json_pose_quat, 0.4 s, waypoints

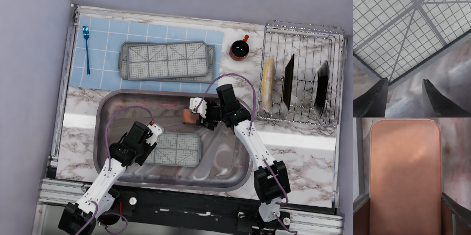R 356 2 82, -5 78 -62, 100 2 -6, 52. L 190 197 84, 18 -26 -95, -51 -85 13, 31. Camera 148 55 1505, 14 2 -99, 13 -99 0
{"right": {"position": [0.356, 0.002, 0.082], "rotation": [0.328, -0.639, -0.635, -0.284], "gripper": 0.052}, "left": {"position": [0.190, 0.197, 0.084], "rotation": [0.103, 0.953, -0.256, 0.123], "gripper": 0.031}}

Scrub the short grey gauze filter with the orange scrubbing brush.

{"right": {"position": [0.358, 0.003, 0.043], "rotation": [0.340, -0.616, -0.645, -0.298], "gripper": 0.011}, "left": {"position": [0.175, 0.139, 0.086], "rotation": [0.206, 0.814, -0.494, 0.226], "gripper": 0.034}}
